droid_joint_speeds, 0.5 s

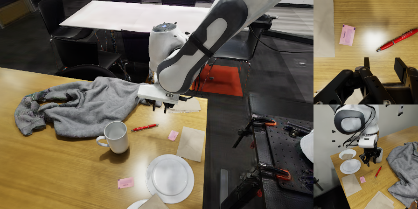R joints 6 33 -13 -120 16 152 71, 581 -72 146, 3 2 -100, 100 0 3, 44. Camera 477 406 696, 16 -67 -73, -97 -23 -1

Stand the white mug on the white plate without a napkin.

[0.26, 0.23, -0.03, 0.60, -0.02, -0.38, 0.59, 0.50]
